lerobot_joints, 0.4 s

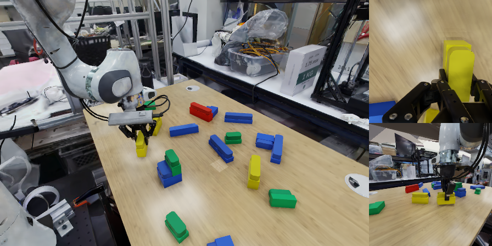R joints 20 9 6 -151 -4 162 -30, 381 196 47, 1 0 -100, -86 51 -1, 32. Camera 224 -384 508, 44 71 -56, 83 -55 -5
{"j1.pos": 20.4, "j2.pos": 9.2, "j3.pos": 6.2, "j4.pos": -151.2, "j5.pos": -3.9, "j6.pos": 162.1, "j7.pos": -30.0, "grip.pos": 36}

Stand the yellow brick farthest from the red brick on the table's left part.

{"j1.pos": 22.5, "j2.pos": 0.5, "j3.pos": 8.1, "j4.pos": -148.2, "j5.pos": 0.0, "j6.pos": 150.1, "j7.pos": -14.5, "grip.pos": 0}
